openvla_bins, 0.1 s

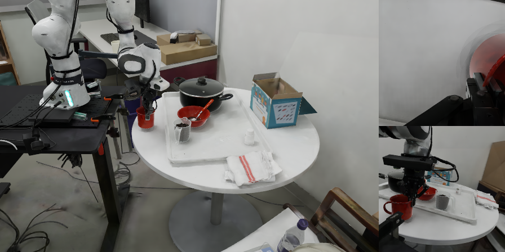R -197 -41 1372, -12 86 50, -33 -51 80, 5. Camera 767, 1 -85 -53

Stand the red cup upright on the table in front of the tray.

128 130 129 129 128 128 1
